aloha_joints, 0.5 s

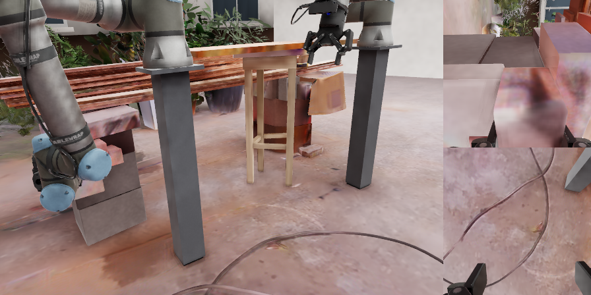R joints -324 -118 -121 -13 84 20, -207 62 686, -8 33 -94, 97 26 1, 87. L joints 31 -175 -107 -76 46 90, 196 795 419, 97 -23 -1, 1 -1 100, 57. Camera -904 840 789, 82 -46 -35, -51 -86 -5
[0.535, -3.060, -1.866, -1.330, 0.798, 1.562, 0.65, -5.654, -2.064, -2.115, -0.231, 1.468, 0.347, 1.00]

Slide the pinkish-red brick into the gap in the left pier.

[0.484, -3.063, -1.865, -1.327, 0.747, 1.559, 0.19, -5.654, -2.064, -2.115, -0.231, 1.468, 0.347, 1.00]
